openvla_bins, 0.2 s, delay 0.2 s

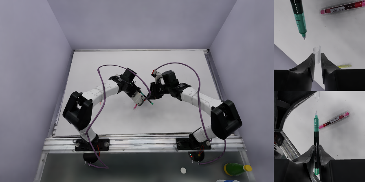R 69 36 929, -76 9 65, 63 -16 76, 9. L -21 -14 984, 43 22 87, -65 75 13, 13. Camera 951, 0 -49 -87

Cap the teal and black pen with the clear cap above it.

128 128 128 128 128 128 0 128 128 128 128 126 128 0
